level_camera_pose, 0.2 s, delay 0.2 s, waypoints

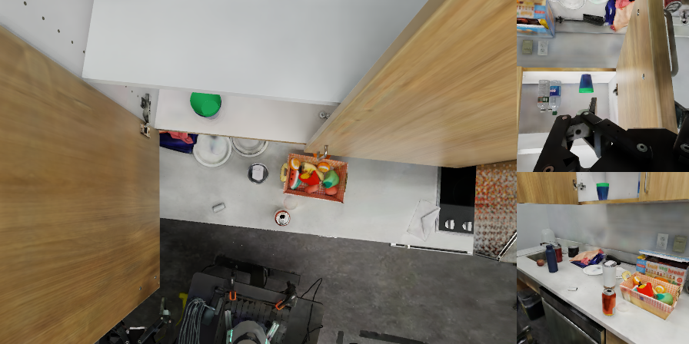R -262 686 -222, -2 46 89, -100 -2 -1, 88. Camera 1357, -1 100 9, 100 1 0
R434672194498546589400498499088

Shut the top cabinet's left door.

R473673200503547588400499504088
